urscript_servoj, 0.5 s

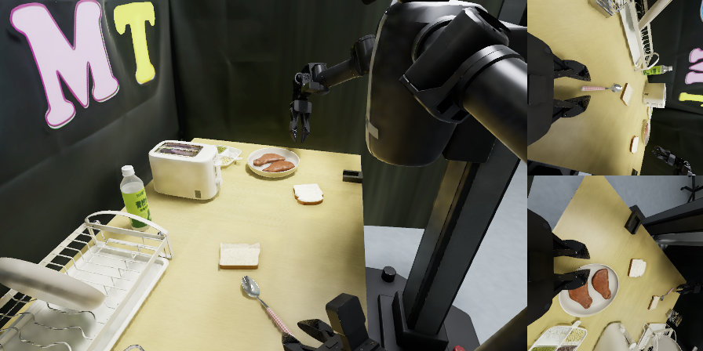R joints -22 -61 34 -50 -8 -64 80, 311 -409 92, -8 60 -80, 87 43 23, 24. L joints 54 58 -1 -77 40 -43 -33, 203 408 41, 64 -58 -50, -67 -74 0, 35. Camera 171 805 662, 20 -83 -52, -97 -23 0
servoj([-0.3816, -1.0687, 0.6002, -0.8685, -0.1463, -1.1174, 1.3943]) # right
rq_move(188) # right
servoj([0.9404, 1.0049, -0.0203, -1.3475, 0.6959, -0.7500, -0.5711]) # left
rq_move(159) # left

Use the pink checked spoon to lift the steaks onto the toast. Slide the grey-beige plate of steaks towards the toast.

servoj([-0.5119, -0.9423, 0.6330, -0.6503, -0.1189, -1.2610, 1.5081]) # right
rq_move(200) # right
servoj([0.7852, 0.9030, -0.0827, -1.2190, 0.7095, -0.8187, -0.6916]) # left
rq_move(157) # left
